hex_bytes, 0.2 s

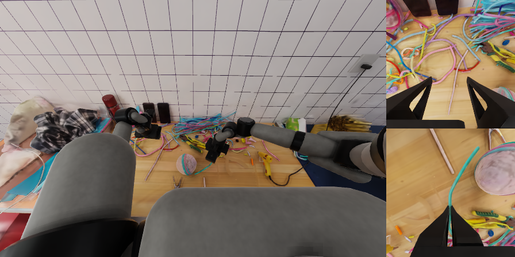R 100 550 329, -13 97 -20, -89 -3 46, 3. L -221 498 438, 3 91 41, 100 1 -9, 74. Base. Camera 631, 0 71 70, 100 1 0

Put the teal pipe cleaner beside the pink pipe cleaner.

8017F37FC8127FE806FFF8008008008008008002AC800800800
